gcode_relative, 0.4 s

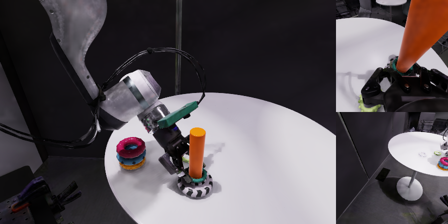R 532 -239 49, 8 -76 -64, -99 -11 1, 66. Camera 189 -489 481, 60 63 -48, 72 -70 -2

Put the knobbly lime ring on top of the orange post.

G91 G1 X-3.1 Y33.6 Z22.4 A0.0 B0.0 C0.0 S78.9
